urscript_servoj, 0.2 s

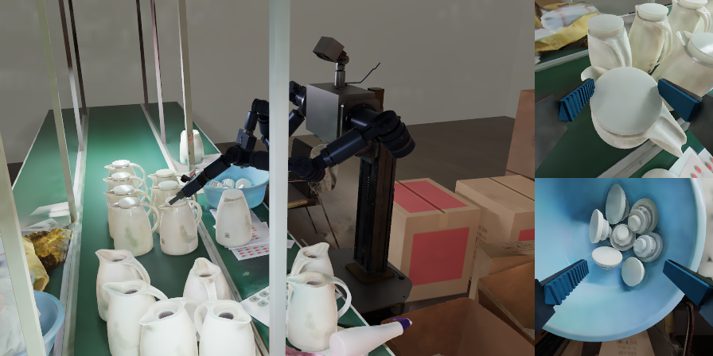R joints 121 -67 61 132 34 -129 -131, 311 -432 182, 30 0 -95, 0 -100 0, 91. L joints -140 -113 143 -40 -2 41 -33, 704 5 218, 68 -39 -62, -49 -87 0, 76. Camera 950 1741 926, -32 -88 -34, -94 34 0
servoj([2.1089, -1.1728, 1.0652, 2.3086, 0.5970, -2.2437, -2.2940]) # right
rq_move(2) # right
servoj([-2.4438, -1.9729, 2.4972, -0.7006, -0.0419, 0.7223, -0.5691]) # left
rq_move(44) # left

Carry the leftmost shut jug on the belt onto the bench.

servoj([-2.4492, -1.9707, 2.4967, -0.7146, -0.0493, 0.7382, -0.5660]) # left
rq_move(158) # left
